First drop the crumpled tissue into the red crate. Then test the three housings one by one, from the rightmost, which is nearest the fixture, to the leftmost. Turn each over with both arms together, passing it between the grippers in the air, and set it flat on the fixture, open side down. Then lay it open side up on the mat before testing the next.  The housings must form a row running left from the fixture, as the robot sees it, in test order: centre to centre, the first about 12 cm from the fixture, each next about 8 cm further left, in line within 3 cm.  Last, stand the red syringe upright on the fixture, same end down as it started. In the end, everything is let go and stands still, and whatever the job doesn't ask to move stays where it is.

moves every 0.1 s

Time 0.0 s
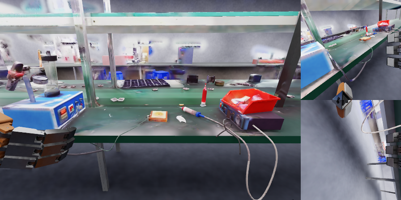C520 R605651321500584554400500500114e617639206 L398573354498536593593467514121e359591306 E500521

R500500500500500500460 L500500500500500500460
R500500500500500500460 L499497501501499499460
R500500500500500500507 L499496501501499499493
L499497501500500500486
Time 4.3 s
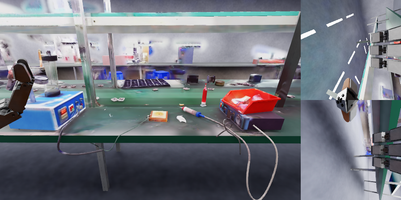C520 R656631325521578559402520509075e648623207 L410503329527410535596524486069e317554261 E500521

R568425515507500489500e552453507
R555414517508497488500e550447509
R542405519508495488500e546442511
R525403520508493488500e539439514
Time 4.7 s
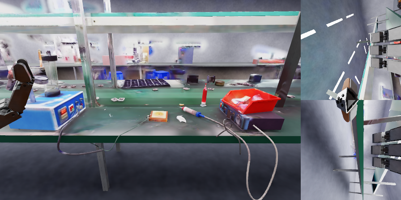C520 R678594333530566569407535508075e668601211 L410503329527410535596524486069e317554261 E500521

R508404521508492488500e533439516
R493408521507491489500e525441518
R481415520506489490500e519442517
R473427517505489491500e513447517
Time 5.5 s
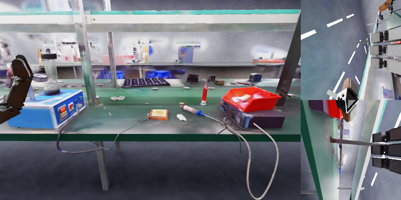C521 R662533349523548584417556491075e680558226 L410499333527410534596523485069e316549265 E500521

R495494502e500495502 L500498500
hold
hold
hold
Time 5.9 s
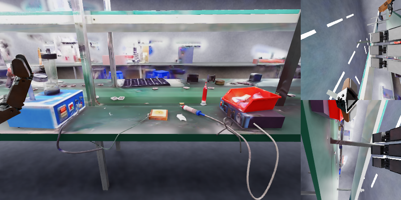C521 R661533350523549584418556490075e680556227 L410498333527410535596524485069e316549265 E500521

hold
R499498501e500502501
R497491506499501498500e500494503
R494481512498501496500e499482508
R488473518497501494500e498472511
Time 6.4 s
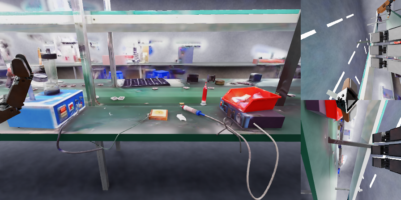C521 R659526353526549583420559490075e679551229 L410498333527410535596524485069e316549265 E500521

R479466523495501493500e496464516
R466461528494499492500e492457520
R450459531493497489500e488452525
R433463533492495488500e482450530
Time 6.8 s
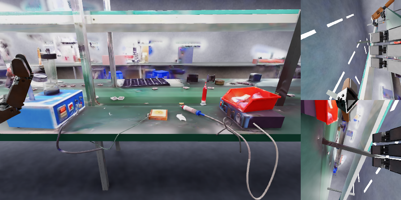C521 R643509365532552579429568483075e675533239 L410498333527410535596524485069e316549265 E500521

R414467532491493488500e476448536
R396477529489490487500e470450539
R380490523488486486500e464453541
R368503512488484485500e459458543
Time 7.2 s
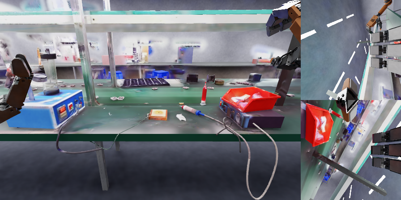C521 R597500376531558575448577462075e662512255 L410498333527410535596524485069e316549265 E500521

R361517499487483484500e454464543
R359529485486481484500e452470542
R364538471487479485500e451476539
R376543458488479486500e451482535
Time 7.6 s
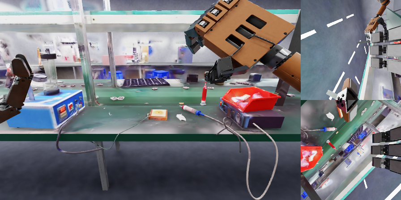C521 R538513368524566571481575437075e642500272 L410498333527410535596523485069e316549265 E500521

R390544450489480486500e454487530
R409542448490482488500e459493525
R429536451492485490500e466496520
R450528460494489493500e475498514
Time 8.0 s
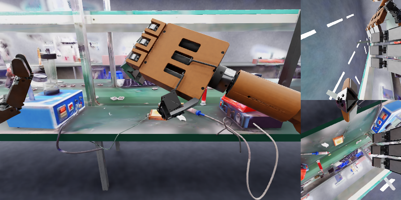C521 R502529347519571568511567427075e626496282 L410498333527410535596523485069e316549265 E500521

R472516476496493496500e485499508
R490506491499498499500e495500503
R499501499
hold
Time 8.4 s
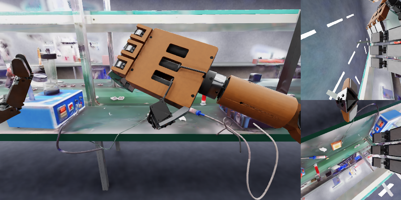C521 R498531344518572567514565426075e623496284 L410498333527410535596523485069e316549265 E500521

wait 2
B505498499
B509495499
B513493499
B516491499
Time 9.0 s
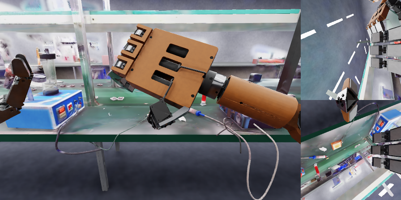C520 R501534341517572567514565426075e627499282 L413501330527410535596523486069e320552261 E500521

B517490499
B517490499
B517490499
B517490499
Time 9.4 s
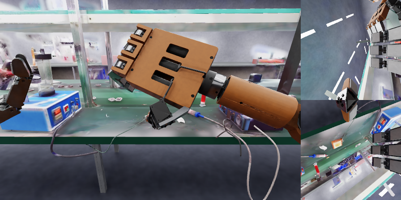C521 R503535337517572567515565426075e629499278 L415502326527410535596523486069e322553257 E500521

B518490499
B518490499
B518490499
B517490498
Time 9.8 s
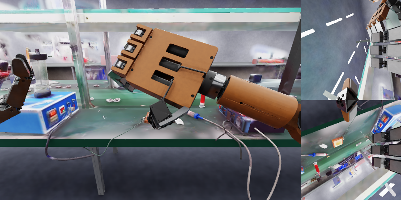C521 R501536341518572567514565426075e626500281 L412502330527410535596523485069e319553262 E500521

B517490498
B517490499
B517490499
B517490499
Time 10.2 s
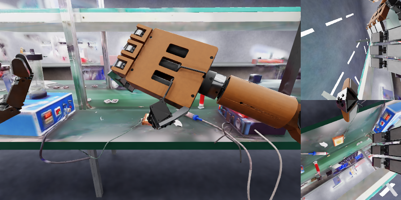C520 R502533341517572567515565426075e628498283 L414500329527410535596523486069e321551260 E500521

B517490499
B517490498
B518490498
B518490498
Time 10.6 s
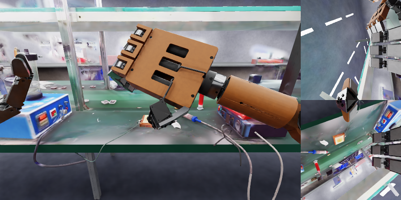C521 R499533341517572567514565426075e625498282 L411500330527410535596523486069e318551261 E500521

B518490499
B518489499
B517489499
B517489499
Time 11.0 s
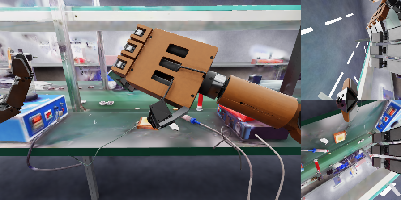C521 R502533342517572567514565426075e628498283 L414500331527410535596523486069e322551262 E500521

B517490498
B517490498
B517490499
B517490499
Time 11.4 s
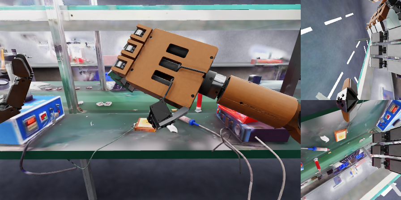C521 R503536341517572567514565426075e628501282 L415503330527410535596523486069e322554261 E500521

B517490499
B518490498
B518490498
B518490498
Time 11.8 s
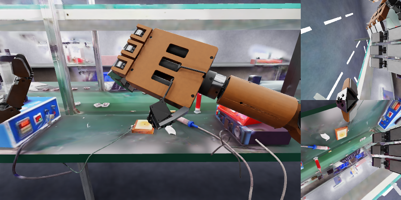C520 R501535341518572567514565426075e627499282 L413502330527410535596523485069e320552262 E500521

B517490499
B517490499
B517490499
B517490499
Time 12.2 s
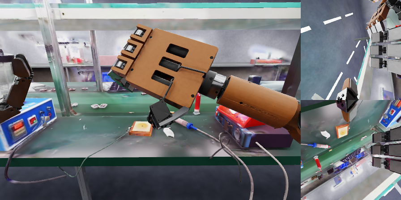C521 R501535342518572567514565426075e626500282 L413502331527410535596523485069e319553263 E500521

B518490498
B518490498
B518490498
B517489499
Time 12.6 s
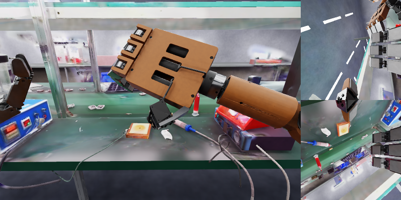C520 R502532344517572567515565426075e628496286 L414499332527410535596523486069e322549262 E500521

B517489499
B517489499
B517490499
B517490499
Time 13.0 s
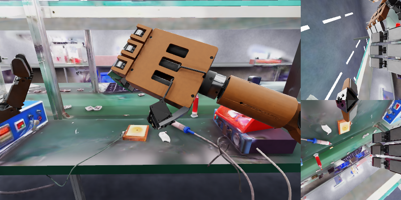C520 R503530344518572567514565426075e628494285 L415497333527410535596523485069e322548265 E500521

B517490498
B517490498
B518490498
B518490499
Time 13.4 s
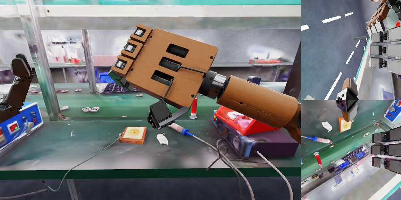C520 R498533340518572567514565426075e623498280 L410500329527410535596523485069e317551261 E500521

B518490499
B518490499
B517490499
B517490498
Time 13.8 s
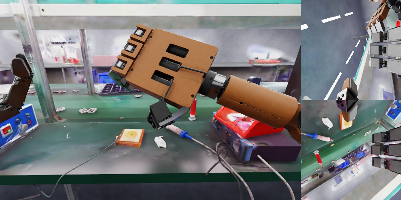C520 R498531345517572567515565426075e624495287 L410498334527410535596523486069e317549264 E500521

B517490498
B517490498
B517490499
B517490499
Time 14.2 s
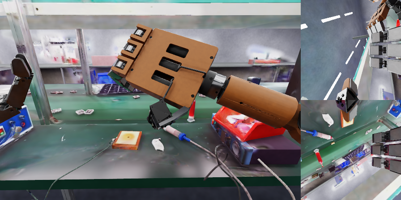C521 R501539342518572567514565426075e627504283 L413506332527410535596523485069e320557263 E500521

B517490499
B518490499
B518490499
B518489498
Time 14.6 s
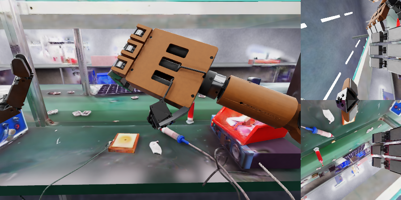C520 R496530341518572567514565426075e622495281 L408497330527410535596523485069e315548261 E500521

B517489498
B517489499
B517490499
B517490499
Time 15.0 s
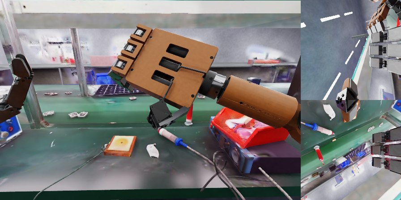C521 R500534340518572567514565426075e626498281 L412501330527410535596523485069e319552261 E500521

B518490499
B518490498
B518490498
B513492499
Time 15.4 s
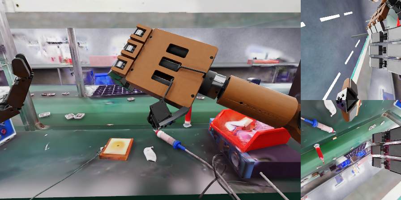C520 R499533339518572567514565426075e624497278 L411500328527410535596523485069e317551260 E500521

B508495499
B504497499
hold
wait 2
R498500502499501501500e498502503
